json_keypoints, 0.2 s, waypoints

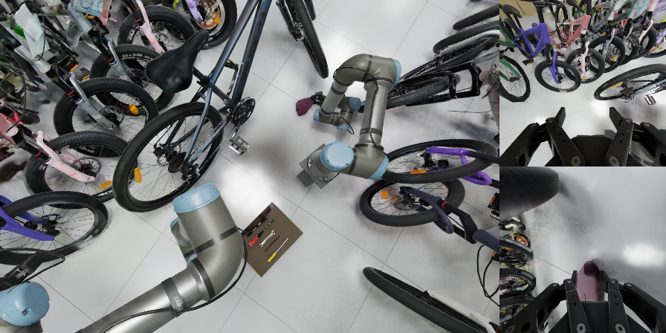R 355 -715 37, 69 16 -71, -69 -16 -71, 50. L 310 628 870, 47 0 -88, -1 -100 0, 88. Camera 31 91 1579, 15 -12 -98, -63 -78 0
{"right": {"points": [272.3, -734.2, 121.7, 379.1, -709.7, 61.5, 330.8, -720.8, 12.0]}, "left": {"points": [254.3, 627.9, 976.6, 309.9, 574.1, 870.3, 310.6, 681.7, 870.7]}}

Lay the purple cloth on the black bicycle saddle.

{"right": {"points": [275.1, -733.5, 119.4, 367.9, -712.0, 44.8, 347.3, -716.8, 23.8]}, "left": {"points": [253.7, 628.4, 976.8, 309.6, 574.7, 870.5, 310.1, 682.3, 870.9]}}
